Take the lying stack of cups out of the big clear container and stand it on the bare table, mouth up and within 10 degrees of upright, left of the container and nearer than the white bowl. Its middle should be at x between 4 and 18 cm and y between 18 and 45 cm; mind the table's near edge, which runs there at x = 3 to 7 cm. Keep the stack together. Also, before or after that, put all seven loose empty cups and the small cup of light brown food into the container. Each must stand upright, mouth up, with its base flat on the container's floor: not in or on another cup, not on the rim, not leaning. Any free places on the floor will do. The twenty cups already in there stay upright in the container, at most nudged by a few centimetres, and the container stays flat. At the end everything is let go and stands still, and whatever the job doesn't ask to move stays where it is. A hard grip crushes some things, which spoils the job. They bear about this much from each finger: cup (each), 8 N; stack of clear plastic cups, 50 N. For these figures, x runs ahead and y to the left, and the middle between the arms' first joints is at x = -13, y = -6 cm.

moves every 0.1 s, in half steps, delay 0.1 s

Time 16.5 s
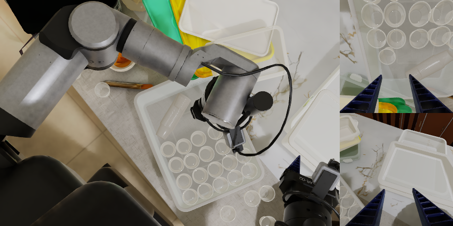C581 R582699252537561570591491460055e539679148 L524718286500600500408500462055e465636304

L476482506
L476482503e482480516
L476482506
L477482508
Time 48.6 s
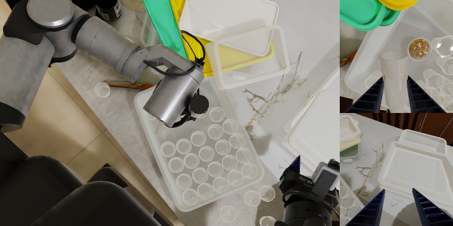C581 R582699252537561570591491460055e539679148 L502724288506599509586500449042e442648314

L491478517509522486490
L493486510506518489490
L493486510506518489490
L491482514508526485490
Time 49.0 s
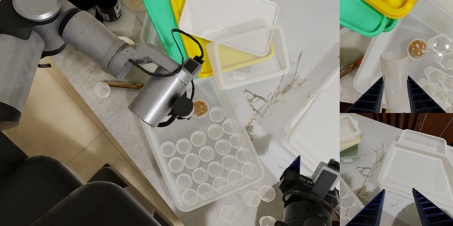C581 R582699252537561570591491460055e539679148 L501720291515598513579497439042e437645316

L491486511506518489490
L491486508505518490490
L492480512508526485490
L491484511506518489490
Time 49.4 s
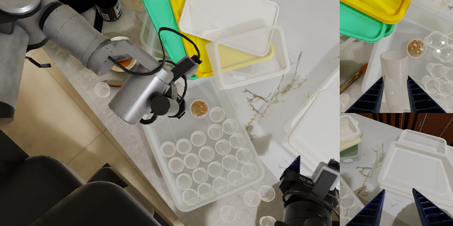C581 R582699252537561570591491460055e539679148 L499717293525596515568493427042e429642318

L491486508506518489490
L492480512509524486490
L491486511505518490490
L493486510506518489490
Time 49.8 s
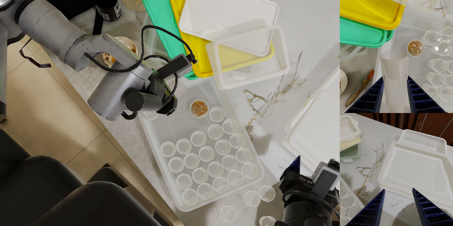C581 R582699252537561570591491460055e539679148 L497714296535592515556492417042e419638319

L489480515509524486490
L490486509505518490490
L493486510506518489490
L492480512508524485490
